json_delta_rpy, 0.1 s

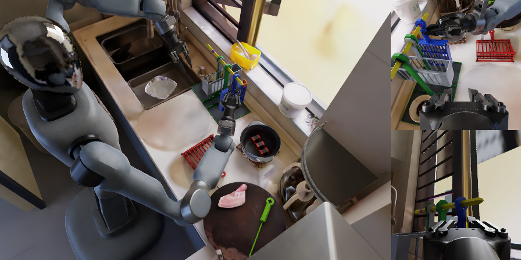R 674 -39 448, 67 67 33, 71 -71 0, 18. L 539 146 456, 18 -59 -79, -98 -14 -11, 34. Camera 57 -670 1413, 29 45 -84, 84 -54 0

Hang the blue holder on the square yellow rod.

{"right": {"position": {"x": 0.4, "y": 1.7, "z": 0.4}, "rotation": {"roll": -0.3, "pitch": -0.1, "yaw": 0.1}, "grip": 0.00}}
